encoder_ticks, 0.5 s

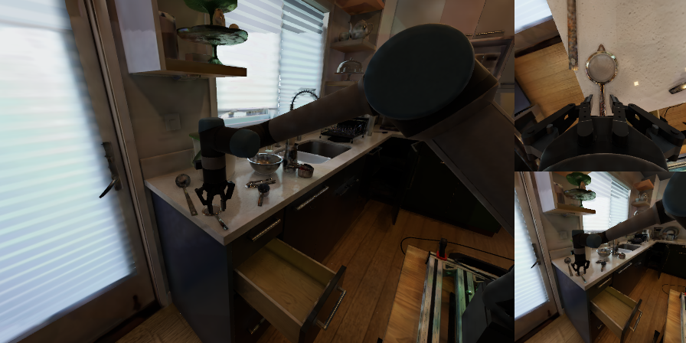R joints -174 -42 66 -114 -90 24, 751 219 49, 0 0 -100, -30 -95 0, 35. Camera 238 585 432, 62 -69 -37, -74 -67 2
74,1567,2804,750,1021,2322,35

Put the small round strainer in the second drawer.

74,1585,2826,710,1021,2311,34
